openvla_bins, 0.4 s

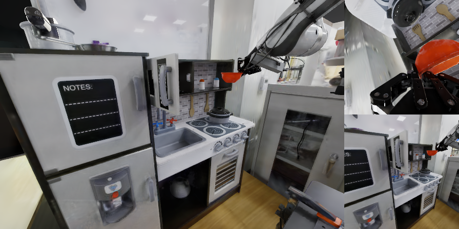R 368 -215 703, -20 41 89, -94 -35 -5, 10. Camera 312, -4 -95 -31

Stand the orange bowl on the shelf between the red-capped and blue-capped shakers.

105 134 141 129 140 130 1
